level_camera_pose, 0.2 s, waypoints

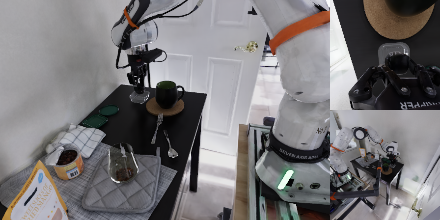R -142 465 936, 1 100 -1, -42 -1 -91, 48. Camera 541, -2 54 84, 100 4 0
R464616484501600499458499409048

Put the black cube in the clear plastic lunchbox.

R464624485500600500458500409009
